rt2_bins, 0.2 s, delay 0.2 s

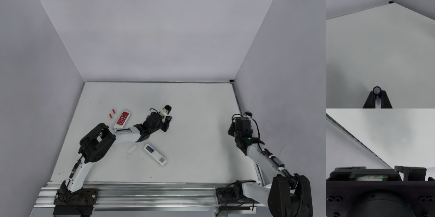R 322 -451 120, 66 -36 -66, 47 88 -1, 60. L 416 -68 70, 63 -64 -44, -68 -73 8, 9. Camera -116 -25 964, 56 -1 -83, -1 -100 0

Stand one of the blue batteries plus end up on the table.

0 128 128 128 128 128 128 95 128 128 123 127 127 127 245
